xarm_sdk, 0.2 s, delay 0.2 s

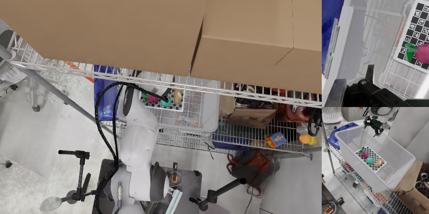R 763 113 278, 8 38 -92, 35 -88 -34, 87. Camera 324 -40 1328, 28 5 -96, 17 -99 0
arm.set_servo_cartesian([762.8, 113.2, 278.3, -159.9, -11.5, 17.5])
arm.set_gripper_position(842)

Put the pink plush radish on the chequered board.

arm.set_servo_cartesian([736.7, 107.9, 280.7, -160.9, -9.1, 18.7])
arm.set_gripper_position(846)
